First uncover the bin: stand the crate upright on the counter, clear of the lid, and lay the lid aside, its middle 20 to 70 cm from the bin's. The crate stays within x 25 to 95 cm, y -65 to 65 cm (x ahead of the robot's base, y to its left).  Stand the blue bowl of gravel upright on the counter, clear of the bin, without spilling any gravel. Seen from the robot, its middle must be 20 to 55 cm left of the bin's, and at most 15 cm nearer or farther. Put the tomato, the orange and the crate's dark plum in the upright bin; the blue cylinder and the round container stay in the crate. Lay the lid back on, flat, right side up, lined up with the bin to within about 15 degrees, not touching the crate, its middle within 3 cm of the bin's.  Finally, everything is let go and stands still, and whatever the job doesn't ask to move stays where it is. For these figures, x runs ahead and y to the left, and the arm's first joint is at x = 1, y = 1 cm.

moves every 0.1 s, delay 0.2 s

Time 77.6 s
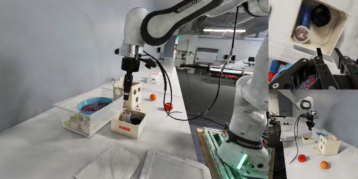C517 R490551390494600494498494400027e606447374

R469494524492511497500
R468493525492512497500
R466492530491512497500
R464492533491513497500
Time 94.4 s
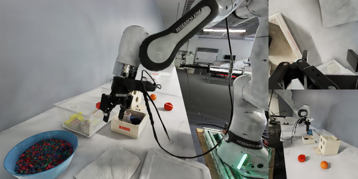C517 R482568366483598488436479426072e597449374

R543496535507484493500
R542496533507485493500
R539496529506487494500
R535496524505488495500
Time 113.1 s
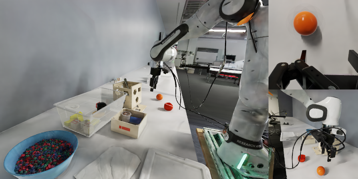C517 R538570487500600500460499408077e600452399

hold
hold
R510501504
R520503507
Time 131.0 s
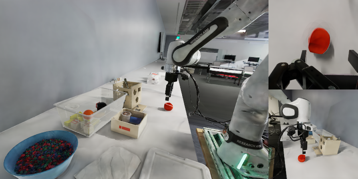C517 R557571448500600499461499408077e626445372

R500497498
R500497499
hold
hold
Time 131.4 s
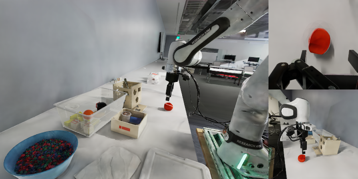C517 R557571448499600500461499408077e627445372

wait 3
R504512504
R508521507
R508522508
R505526507
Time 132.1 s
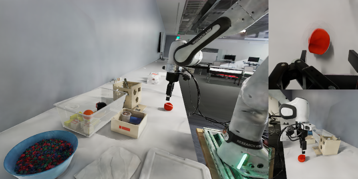C517 R557571448499600500461499408077e628445371

R501526506
R499525505
R498523504
R498520504
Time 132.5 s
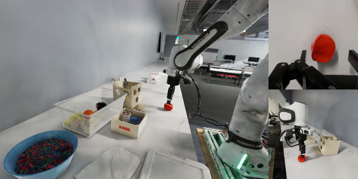C517 R560577449499600500461499408077e625445374

R498515504
R497514504
R497513503
R497514503
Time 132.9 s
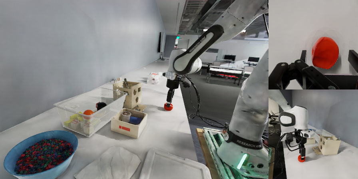C517 R560582449499600500461499408077e622445377

R497515502
R497512502
R497509502
R496506502
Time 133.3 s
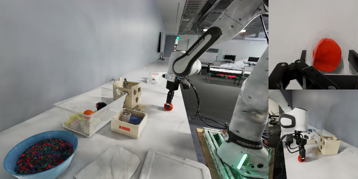C517 R560584449499600500462500408077e620445378

R496505502
R496504502
R496504501
R497503501
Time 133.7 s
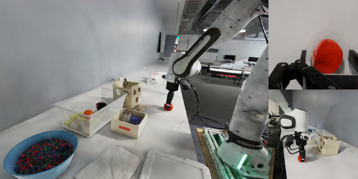C517 R560585449499600500462500408077e619445379

R497501501
R497500501
R498499502
R498499501
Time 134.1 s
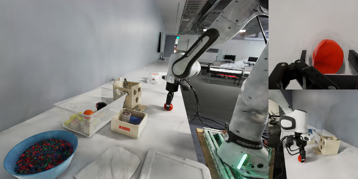C517 R560587449499600500461499408077e618445380

hold
hold
hold
hold
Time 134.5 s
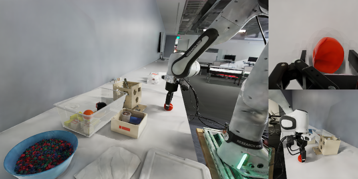C517 R559586450499600500461499408077e618445381

R501500500499500499460
R501500500499500499460
R501500499499500499460
R501499499499500500460
R501499499499500500460
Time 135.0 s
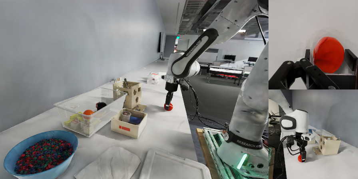C517 R559587450499600500461499408060e618445381

R501499499500500500460
R501499499500500499462
R501499498500500499461
R501499499500500499462
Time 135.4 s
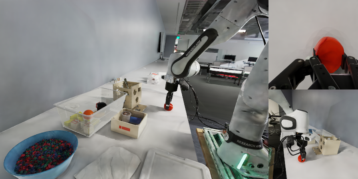C517 R559587450499600499461499408039e618445381

hold
hold
hold
hold
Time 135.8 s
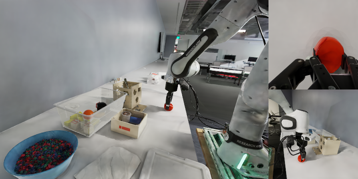C517 R559587450499600499461499408039e618445381

R498491498
R495482497
R483476491
R472473485
R470476483
R467478481500501499490
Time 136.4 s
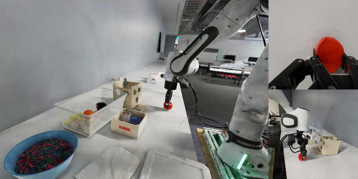C517 R556583449500600498462499408039e619445379

R466479480
R463479480
R473484485
R472484484499503500490
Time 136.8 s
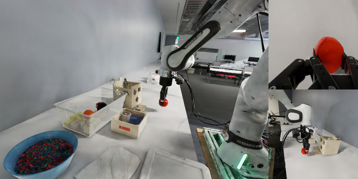C517 R546577443501600499463499407039e619445377

R470483483499503500490
R464480480498503499490
R470484484
R468484483
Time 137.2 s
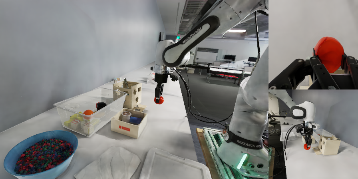C517 R538571439502600499462500407039e618445376

R466485484
R461483481498502499490
R468489485
R466488484498502499490
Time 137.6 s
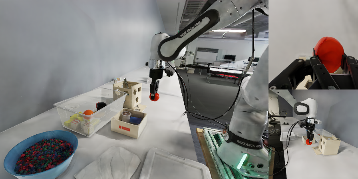C517 R529565434503600499462501407038e617445376

R465487484497502499490
R460483481497502499490
R467488485497502499490
R465487484497502499490
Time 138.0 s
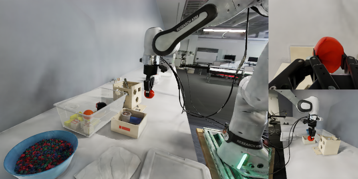C517 R521559429504600499463501407038e614445376

R464487483497502499490
R459484481497502498490
R466488484498502499490
R464488484497502499490
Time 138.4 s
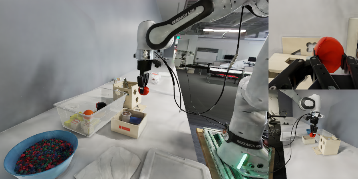C517 R512554425505600499463501407038e610446377

R463488483497502499490
R458485481497502498490
R466490484497502499490
R463491483497502499490
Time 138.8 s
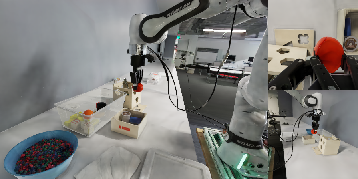C517 R503548420506600498463501407038e606447379

R461491483497502498490
R458490481497502498490
R453492479498502498490
R450495478498502498490
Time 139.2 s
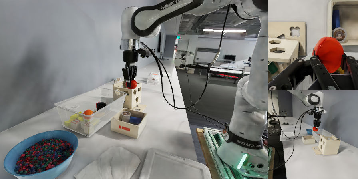C517 R494544416508600497462500407038e600448380

R452498480498502498490
R452506481498501498490
R452513482
R455517484499501498490
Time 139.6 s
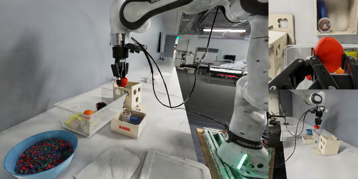C517 R482540409509600495462499408038e591452382

R459528486499501497490
R463536488500501497490
R467541490
R472546492500501498490
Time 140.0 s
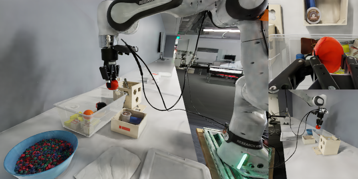C517 R472545403510599494462499408038e581457385

R475548494
R477551496499502501490
R480538498
R483537498
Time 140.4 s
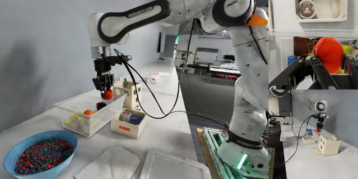C517 R467557401514599494462500408038e572463386

R485535498500501502490
R487534498
R488532498
R489529499
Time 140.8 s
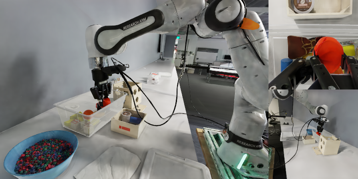C517 R465568400515599493461499408038e568466388

R490526499
R491522500
R492520499
R493516499
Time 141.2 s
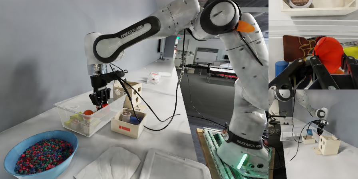C517 R464575400516598493462499408038e565469388

R494515499
R494515499
R494516500
R495517500
